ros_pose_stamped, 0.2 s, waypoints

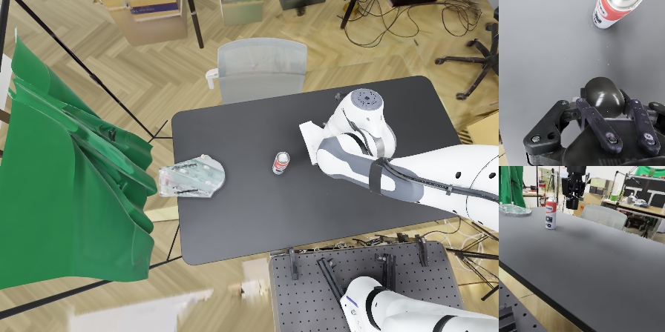R 511 99 154, -2 1 -100, 99 11 -2, 51. Camera 249 389 928, 30 -3 -95, -9 -100 0
pose: {position: {x: 0.5108, y: 0.0993, z: 0.1537}, orientation: {x: -0.668, y: -0.744, z: 0.006, w: 0.011}}
gripper: {position: 0.0514}

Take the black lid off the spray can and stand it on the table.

pose: {position: {x: 0.5090, y: 0.0794, z: 0.0937}, orientation: {x: -0.664, y: -0.748, z: 0.004, w: 0.002}}
gripper: {position: 0.0106}
